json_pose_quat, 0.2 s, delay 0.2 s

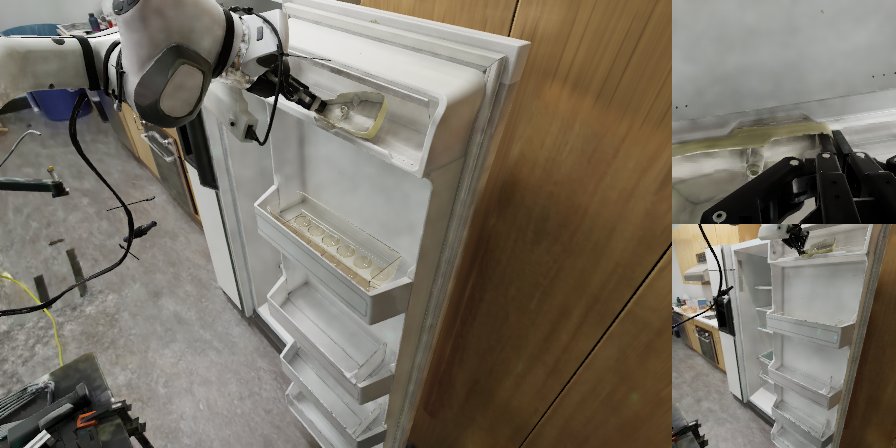R 733 8 682, 78 2 -62, 6 99 11, 5. Camera 314 -539 974, 49 58 -64, 76 -65 0
{"arm": {"position": [0.733, 0.008, 0.682], "rotation": [0.431, 0.050, 0.900, 0.037], "gripper": 0.005}}

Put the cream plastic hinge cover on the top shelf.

{"arm": {"position": [0.739, 0.012, 0.685], "rotation": [0.432, 0.039, 0.900, 0.044], "gripper": 0.000}}
